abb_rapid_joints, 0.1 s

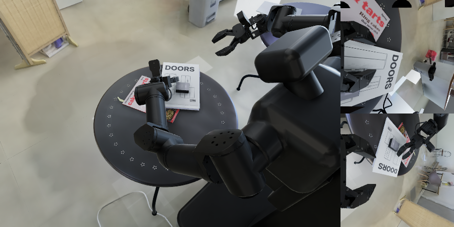R joints -41 -78 61 -87 -51 -1 39, 537 -352 135, 51 60 -62, 82 -55 14, 79. L joints -49 11 -51 -61 48 41 -6, 609 -84 25, 46 -58 -68, -62 -75 22, 77. Camera -59 484 981, 43 -38 -82, -66 -75 0
T_ROB_R: MoveAbsJ [-40.9,-78.2,60.8,-87.0,-50.8,-0.8,39.2], vmax, fine, tool0;
T_ROB_R: g_MoveTo 79.2;
T_ROB_L: MoveAbsJ [-48.6,11.1,-51.1,-61.2,47.9,40.9,-5.7], vmax, fine, tool0;
T_ROB_L: g_MoveTo 76.9;

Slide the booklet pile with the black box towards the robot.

T_ROB_R: g_MoveTo 79.6;
T_ROB_L: MoveAbsJ [-50.9,15.5,-49.3,-67.7,50.8,47.3,-5.5], vmax, fine, tool0;
T_ROB_L: g_MoveTo 75.6;
